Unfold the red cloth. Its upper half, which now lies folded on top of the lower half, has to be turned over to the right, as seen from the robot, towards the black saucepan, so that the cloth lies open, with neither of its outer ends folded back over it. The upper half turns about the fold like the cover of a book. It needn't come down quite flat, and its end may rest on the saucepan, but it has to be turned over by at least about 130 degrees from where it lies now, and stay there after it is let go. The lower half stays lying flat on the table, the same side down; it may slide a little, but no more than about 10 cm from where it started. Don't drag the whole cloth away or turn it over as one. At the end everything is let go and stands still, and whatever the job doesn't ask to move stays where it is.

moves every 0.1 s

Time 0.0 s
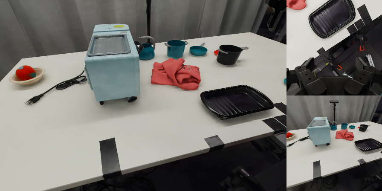C539 R577525327502600497595498467085

R500500504
R498500515500499499500
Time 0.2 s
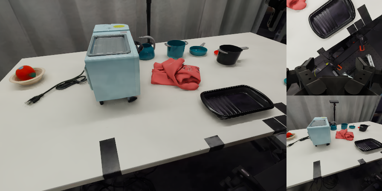C539 R577525328502600498595498467085

R496500533500498497500
R492502555501496495500
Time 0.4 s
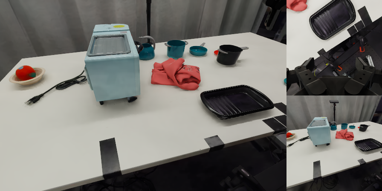C539 R576525331502600498595497468085

R486507577501495493500
R478515597502494491500
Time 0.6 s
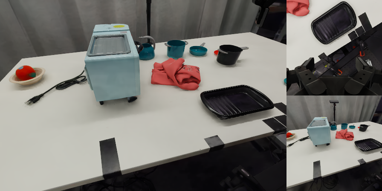C539 R575525339505600498595495470085

R468526613503493490500
R456540624504492489500
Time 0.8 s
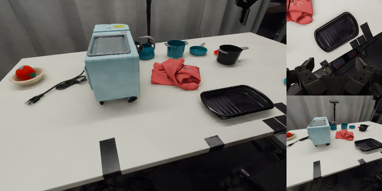C539 R573526348508600499596492472085

R462536598503493491500
R453548600503493491500
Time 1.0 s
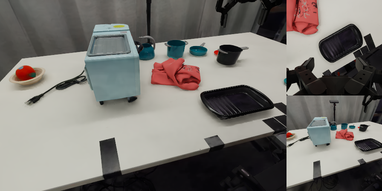C539 R567532366513599501596487475085

R445559599504493490500
R455550577503495492500
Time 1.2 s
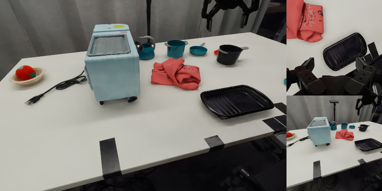C539 R562538377517599503596484478085

R446562579504494492500
R441571575504494492500
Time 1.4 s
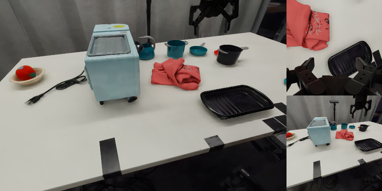C539 R556544387520598505596481480085

R436580573505494492500
R448565556504495494500
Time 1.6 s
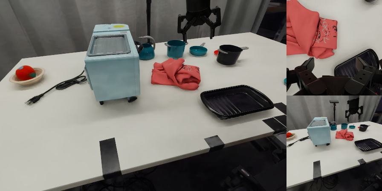C539 R550551394522597507596479481085

R450565548503495494500
R457558537503496495500
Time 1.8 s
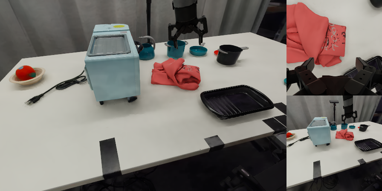C539 R543561402525596510596477483085

R465548528502497496500
R476534518502498497500
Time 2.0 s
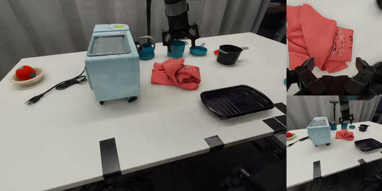C539 R539565405526596511596475484085

R485522511
R492512505
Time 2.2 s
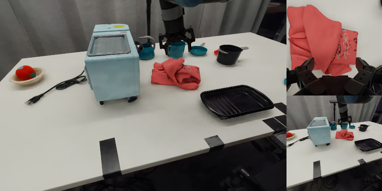C539 R536569408527595512595474485085

R496507502
R498504501
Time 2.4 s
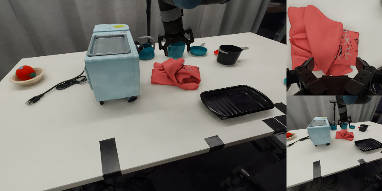C539 R535570408528595512595474485085

R499503500
R500502500
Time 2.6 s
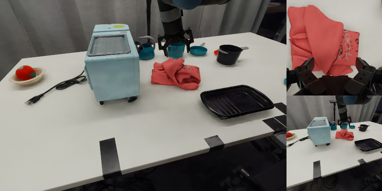C539 R535570408528595512595474485085

hold
hold
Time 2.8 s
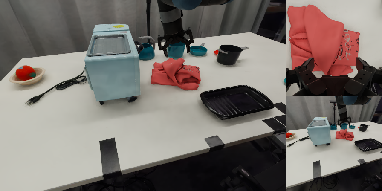C539 R535571408528595512595474485085

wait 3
R500505502498500504500
R499511505497501509500
R499514506496501511500
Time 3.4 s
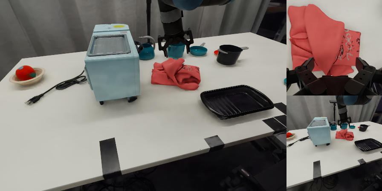C539 R535572409525596511596476485085

R499517508496501513500
R499519509495501515500
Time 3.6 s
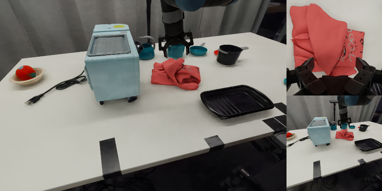C539 R535573410520597510597481485085

R499519509496501514500
R499521509495501515500
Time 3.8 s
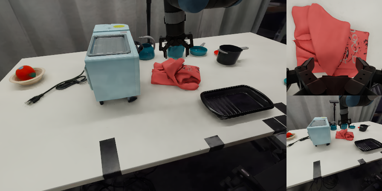C539 R535575411514599508598487485085

R499522509495501515500
R500521508495501514500
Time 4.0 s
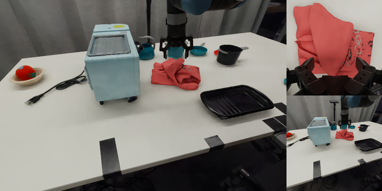C539 R534578412508599506599493485085

R500521506496501511500
R501521504497501507500
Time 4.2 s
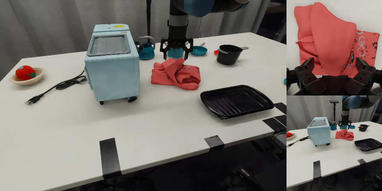C539 R534580413503600504599498484085

R501520502498500504500
R501520500
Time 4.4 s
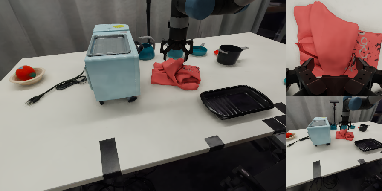C539 R534582414501600504599499484085

R501518499
R501517499
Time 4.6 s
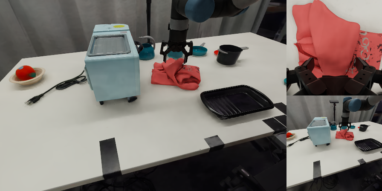C539 R534584414501600503599500484085

R501516499
R501515499
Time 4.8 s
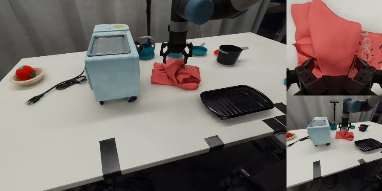C539 R534586414501600503599500484085

R501514499
R501512499
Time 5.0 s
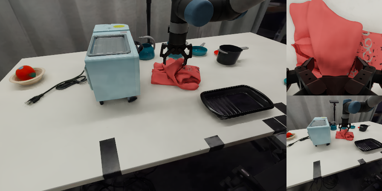C539 R534587414501600503599500484085

R501511499
R501510499
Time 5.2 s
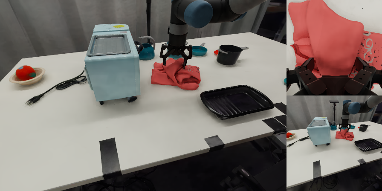C539 R534588414501600503599500484085

R501510498
R502509498
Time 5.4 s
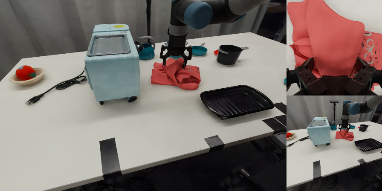C539 R534589414501600503599500484085

R502508498
R501507498
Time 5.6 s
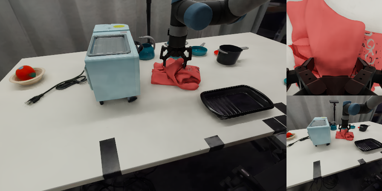C539 R534590414501600503599500484085

R501507499
R501507499
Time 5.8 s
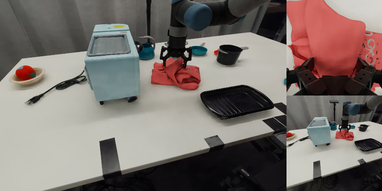C539 R534590414501600503599500484085

R501507499
R501506499
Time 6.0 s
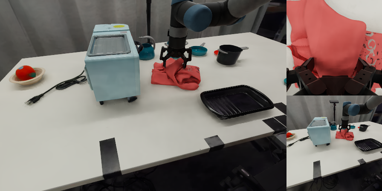C539 R534591414501600503599500484085

R501506498
R501506498
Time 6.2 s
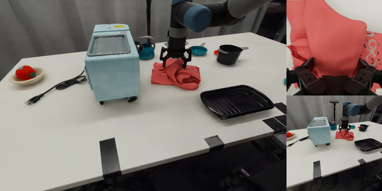C539 R534591414501600503599500484085

R501507498
R501507498
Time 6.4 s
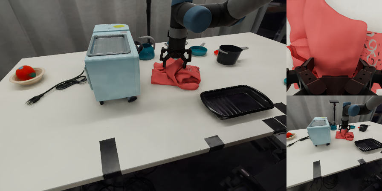C539 R534592414501600503599500484085

R501507499
R501506499
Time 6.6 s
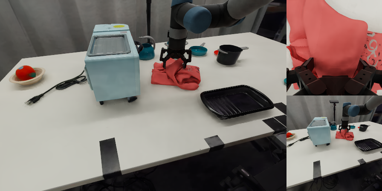C539 R534592414501600503599500484085

R501506498500500500460
R501505498500500500460
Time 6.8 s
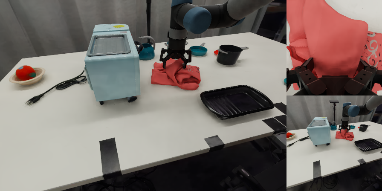C539 R534593414501600504599500484085

R501504498500500500460
R501504498
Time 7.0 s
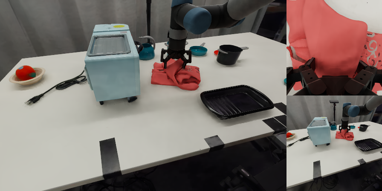C539 R534593414501600504599500484068

R501504498499500500460
R501503498499500500460
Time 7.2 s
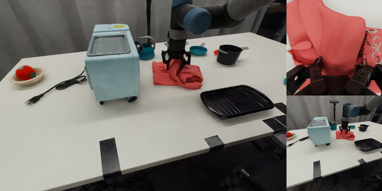C539 R534593414501600504599500484046

R501503498499500500460
R501502498499500500460
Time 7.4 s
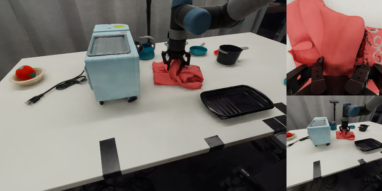C539 R534593414501600504599500484034

R501502498499500500461
R501501499500500500470
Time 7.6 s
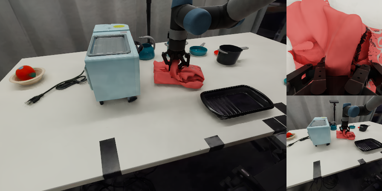C539 R534594414501600504599500484025

R501501499500500500474
R501501499500500500475
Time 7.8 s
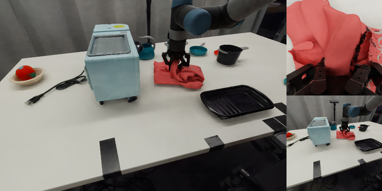C539 R534594414501600503599500485025

R501500500500500500475
hold
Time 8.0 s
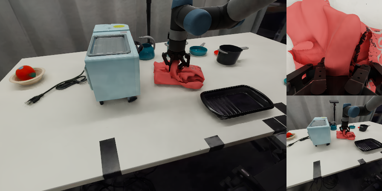C539 R534594414501600503599500485024

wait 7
R502486502502500508490
R504473504503500515490
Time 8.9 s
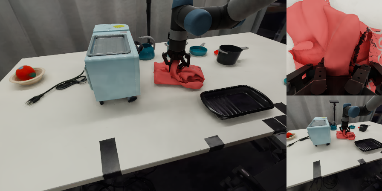C539 R535594414499600503599502485024

R507461506505500523490
R509452507506500528490
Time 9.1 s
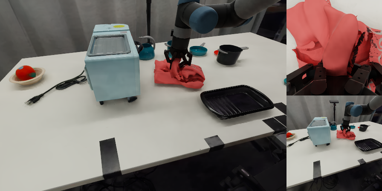C539 R535591414493600504599507484024

R512448508507500530490
R514446507508501532490
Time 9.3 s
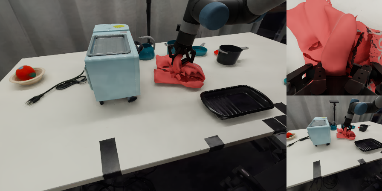C539 R537585415478597507596523485023

R517447506508501532490
R519448504508501532490
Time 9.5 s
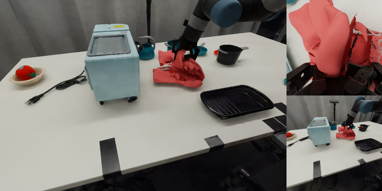C539 R539579415466593509592536485020

R522451502508500532479
R524453500509500533480
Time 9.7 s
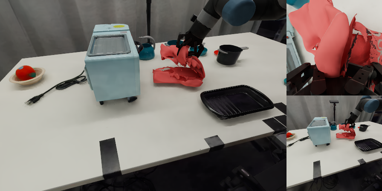C539 R541575415456589511588545485020

R527456499509500533480
R529458497509500533490
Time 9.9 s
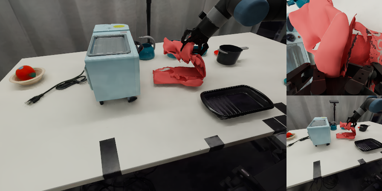C539 R544570415442580515579560487020

R532461496509500532490
R534463495509500532490
